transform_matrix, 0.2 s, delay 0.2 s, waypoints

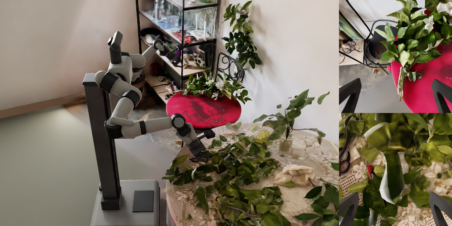R 468 -407 189, 44 17 -88, 37 -93 0, 89. L 397 498 254, 63 30 -72, 34 -93 -9, 89. Base. Camera 284 -1595 1256, 2 83 -56, 100 -2 0
right matrix: 0.816 0.371 0.444 0.468 0.328 -0.929 0.173 -0.407 0.477 0.004 -0.879 0.189; gripper: 0.089
left matrix: 0.700 0.345 0.625 0.397 0.190 -0.934 0.302 0.498 0.688 -0.093 -0.719 0.254; gripper: 0.089
base: 0.000 0.000 0.000

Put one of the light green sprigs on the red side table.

right matrix: 0.815 0.369 0.447 0.468 0.325 -0.929 0.176 -0.407 0.480 0.001 -0.877 0.190
left matrix: 0.696 0.338 0.633 0.397 0.183 -0.937 0.299 0.498 0.694 -0.093 -0.714 0.255
base: 0.020 -0.005 0.006
